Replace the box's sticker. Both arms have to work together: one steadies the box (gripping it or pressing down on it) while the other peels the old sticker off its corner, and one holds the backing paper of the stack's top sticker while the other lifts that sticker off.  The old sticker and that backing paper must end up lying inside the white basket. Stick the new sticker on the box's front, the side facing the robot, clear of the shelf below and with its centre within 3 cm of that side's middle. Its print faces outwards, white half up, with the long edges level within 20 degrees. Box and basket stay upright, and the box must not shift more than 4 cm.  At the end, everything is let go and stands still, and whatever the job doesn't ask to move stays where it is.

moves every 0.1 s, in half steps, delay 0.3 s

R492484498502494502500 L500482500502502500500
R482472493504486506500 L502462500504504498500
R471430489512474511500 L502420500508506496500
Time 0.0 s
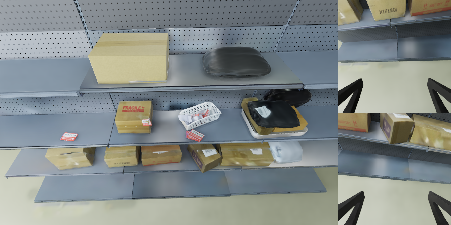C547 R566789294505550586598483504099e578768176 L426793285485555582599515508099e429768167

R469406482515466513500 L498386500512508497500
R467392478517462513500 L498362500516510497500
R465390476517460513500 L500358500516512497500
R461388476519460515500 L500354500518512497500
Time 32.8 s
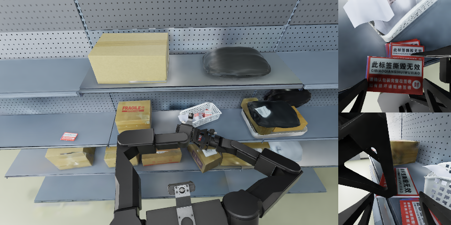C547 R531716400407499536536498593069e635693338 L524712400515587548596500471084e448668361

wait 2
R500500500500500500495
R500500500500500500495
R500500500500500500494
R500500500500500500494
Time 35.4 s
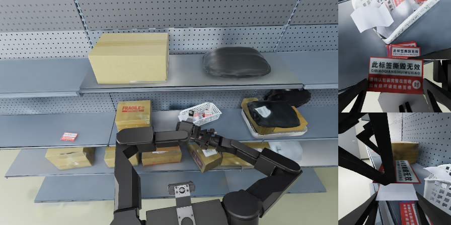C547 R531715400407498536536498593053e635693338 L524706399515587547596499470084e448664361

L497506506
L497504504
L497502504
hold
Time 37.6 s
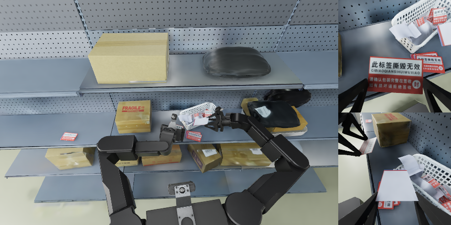C547 R550700415416546528531499595053e633677341 L502704401520566573596501473084e424672355

R525486605494510475500 L450512485507500495500
R524520572493508481500 L454512485507502495500
R516534557494510489500 L453508487509502495500
R512542528497506495500 L451506489509500495500
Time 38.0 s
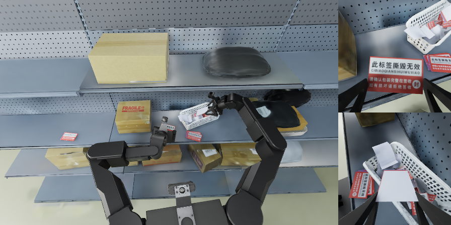C547 R553698436433571521529499596053e616671358 L491705401519559579597501475084e413678349

R512548516498506500500 L451506489509500495500
R506540501 L451504489511500496500
R504538499 L451506489511500496500
R502518500498500500515 L451508489509500495500e454540446
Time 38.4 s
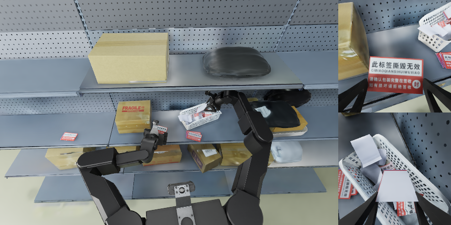C547 R554703445439576522532498595053e605669366 L479707401520553583597501476084e402684341

R502510498498500500515 L451506489509500493500e456538443
R500508500498500502510 L451508490509500493500
R498506498 L449506488507500495500
R500494498 L449506490507498495500
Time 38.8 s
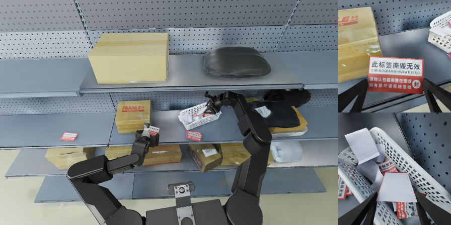C547 R554708445439577522532499595062e605671366 L468708401519545587597502477084e393689331

R499480496 L449508490509498493500
R493452493 L457510493509498493500
R483432491502500500500 L456512497507496495500
R455422487506500501500 L467512501509496493500
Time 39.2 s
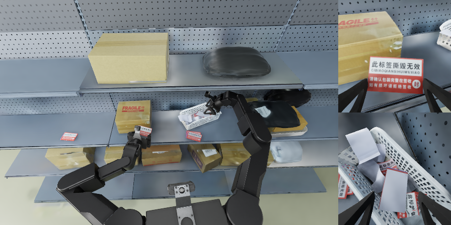C547 R554708445439577520532500595067e604671366 L457709400520536591598502478084e385693320

R432430482506500501500 L469512507511492494500e494530475
R407460472504498501500 L479518507511494494500
R389476473504498501500e489506506 L482512509513494494500
R375486469504498499500e476512514 L482512509513492494500
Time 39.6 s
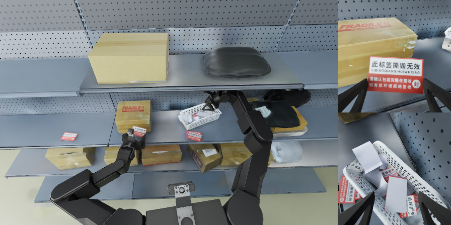C547 R549698445440577523537501593067e604667366 L450710400519527594598501480084e381696312

R354482466503496505500 L482508511515492494500
R356502460502494500500 L484514510513492494500
R362504465502498500500 L486512512513492494500
R368506466500498500500 L490514511513494494500
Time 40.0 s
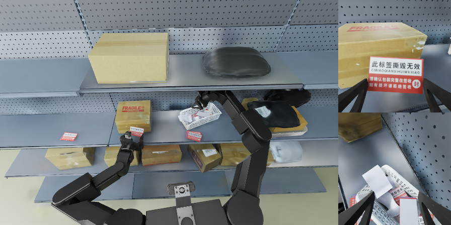C547 R531693443441576528543500590067e602667367 L446712402516516597599499484084e381702309

R368504466500498500500e429516528 L490512511513494494500
R369504470500500498500e421516527 L488514512513494494500
R364500465499500504500 L490512513513494494500
R369498470502502502500 L488514512513494494500
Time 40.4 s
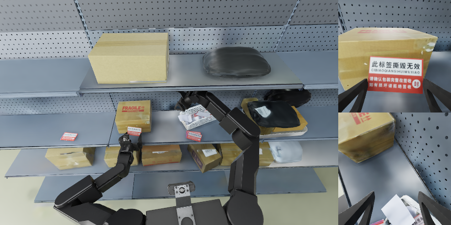C547 R506692440442575532547499588067e590667372 L442714404511504599599498489084e382707308

R373496471502500502500 L488512510513494494500
R380500476502502500500 L491510509507494493500
R393504488500504500500e402506504 L497506508505496495500
R412512495e415510501 L501500504
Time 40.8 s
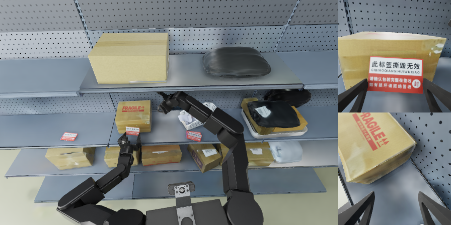C547 R480692435443575534550499587067e572668376 L440716406507493600600496493084e383711307

R421510498497504504500 L502504502
R453520503498506502500
R473522504
R493516505 L504500501
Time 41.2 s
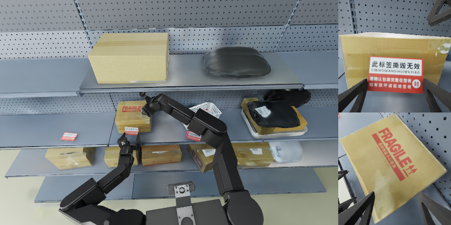C547 R458693431443574535551498586067e554668377 L438717407504490599600495495084e384714307

R503510507 L504500501
R503508505 L506500501
R502508502 L504500501
R502508502
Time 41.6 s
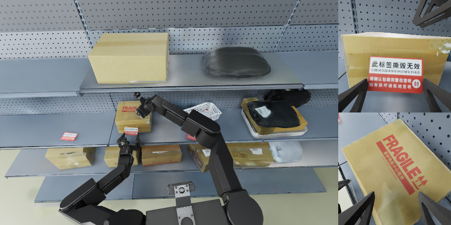C547 R452694431443574536552499585067e548669377 L438717407504489599600494496084e384714307

R500506500
hold
hold
hold
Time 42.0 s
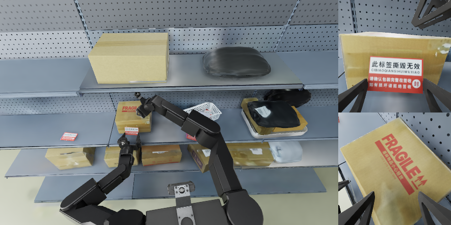C547 R452695432443574536552500585067e548669377 L438717407504489599600494495084e384715307

R500510500500494500500 L501500504
R500520500500490500500 L504498511500498500500
R504530503498494500500 L507498519502494500500
R507532505 L510494526502494500500
R507524505 L512494528502496502500
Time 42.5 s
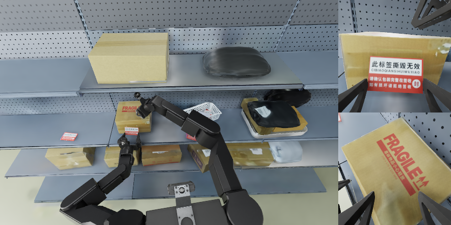C547 R451696431441574534550499587067e548670377 L438717407504490599600493496084e385715307

R506518503 L506488527
R506516501 L502492525
R506516501 L500494524
R506516501 L500494524
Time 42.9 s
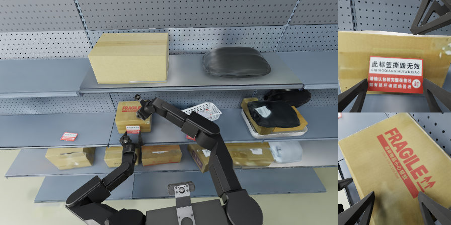C547 R451700431440573533548500588067e547672377 L440718411500489599600493499084e388717311

R506516501 L500490524
R506516501 L501488522
R506516501 L500488524
R506516501 L499490520
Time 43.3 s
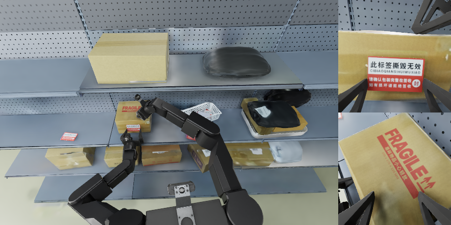C547 R451700432440573533548500588067e548672377 L440719415500489599600494500084e389717314

R506514499 L500490516502498500507
R505514497 L498490512
R503514496 L498490510
R501514496 L499490508
